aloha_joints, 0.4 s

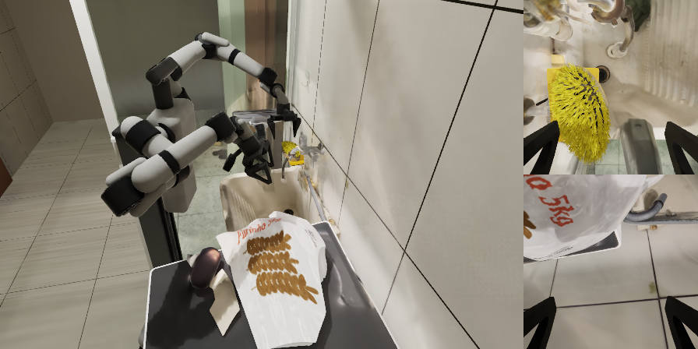R joints 32 102 94 -141 12 -44 -80, 356 -173 560, 55 0 -83, 0 100 0, 89. L joints -109 63 -106 -98 50 24 -54, 389 231 478, 9 -31 -95, -96 -30 1, 86. Camera 413 -985 1107, -8 82 -56, 100 10 0
[-1.907, 1.095, -1.855, -1.708, 0.875, 0.411, -0.942, 0.96, 0.562, 1.775, 1.642, -2.469, 0.209, -0.770, -1.395, 0.99]

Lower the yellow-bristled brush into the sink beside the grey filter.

[-1.889, 1.105, -1.952, -1.597, 1.046, 0.391, -0.790, 0.96, 0.562, 1.775, 1.642, -2.469, 0.209, -0.770, -1.395, 0.99]
